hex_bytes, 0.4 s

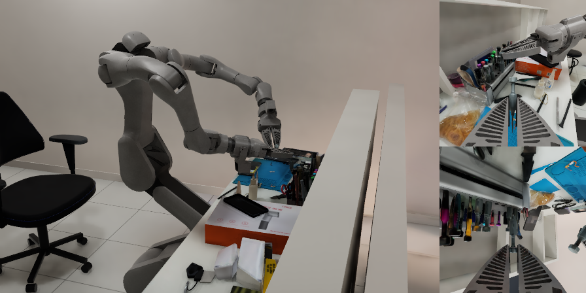R 266 658 1714, 93 25 28, -30 5 95, 15. L 230 693 1871, 8 53 -85, -100 0 -9, 13. Camera 852, 0 34 94, 100 0 0

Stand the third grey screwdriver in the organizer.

8377898B48137F37D1FFF800800800800800800FFF
